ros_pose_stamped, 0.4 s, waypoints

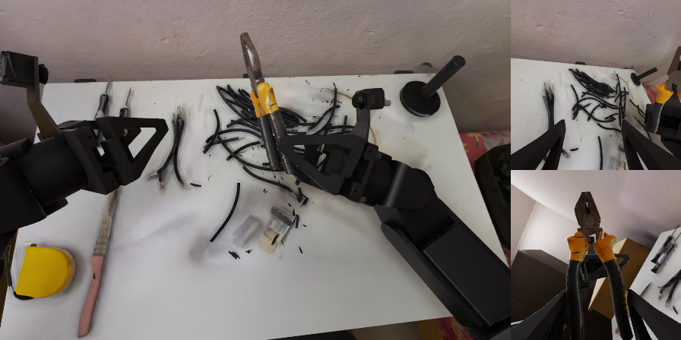R 471 6 152, 29 92 25, 46 10 -88, 59. L 508 167 134, 62 -67 -41, -34 -70 63, 57. Camera 329 79 459, 34 -12 -93, -9 -99 10
right_pose: {position: {x: 0.4710, y: 0.0061, z: 0.1519}, orientation: {x: -0.611, y: -0.036, z: -0.281, w: 0.739}}
right_gripper: {position: 0.0593}
left_pose: {position: {x: 0.5085, y: 0.1666, z: 0.1344}, orientation: {x: 0.839, y: -0.026, z: 0.379, w: 0.389}}
left_gripper: {position: 0.0566}

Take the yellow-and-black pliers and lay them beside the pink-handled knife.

right_gripper: {position: 0.0189}
left_pose: {position: {x: 0.4948, y: 0.1299, z: 0.1733}, orientation: {x: 0.703, y: -0.002, z: 0.425, w: 0.570}}
left_gripper: {position: 0.0727}
